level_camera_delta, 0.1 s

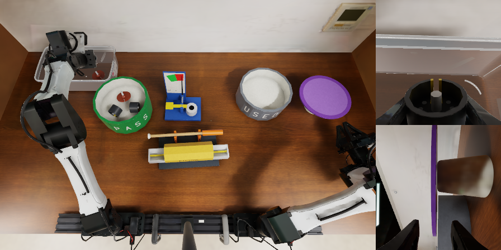R 577 699 288, -26 0 97, 0 100 0, 30. L -419 677 598, -3 69 72, 100 0 4, 44. Camera 785, 0 92 39, 100 0 0

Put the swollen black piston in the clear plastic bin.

R500500500500500500501 L503517501497499500489
